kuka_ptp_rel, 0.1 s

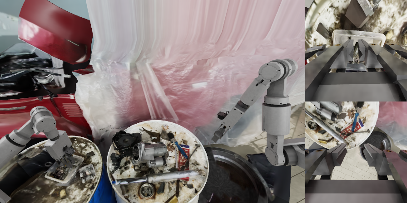R joints 148 -75 -81 -99 31 144 -16, 558 -290 269, 15 16 -98, 71 -70 0, 41. L joints 58 69 -71 -97 -40 114 55, 532 442 81, 0 -1 -100, -99 17 -1, 10. Torso joints 59. Base. Camera 102 2 786, 82 1 -58, 1 -100 -1

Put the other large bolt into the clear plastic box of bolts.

R: GRIP(40.4)
L: PTP_REL {A1 0.41, A2 0.11, A3 0.18, A4 0.47, A5 0.37, A6 -0.81, A7 0.28}
L: GRIP(0.0)
